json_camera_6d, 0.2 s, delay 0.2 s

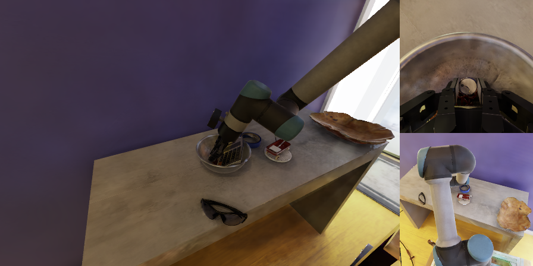R 52 83 644, -39 71 58, 26 -52 81, 28. Camera 452, -2 -84 -54
{"arm": {"position": [0.052, 0.083, 0.644], "rotation": [-0.883, -0.470, -0.014, 0.264, -0.520, 0.812], "gripper": 0.028}}

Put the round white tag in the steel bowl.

{"arm": {"position": [0.051, 0.083, 0.643], "rotation": [-0.882, -0.472, -0.014, 0.265, -0.519, 0.813], "gripper": 0.038}}
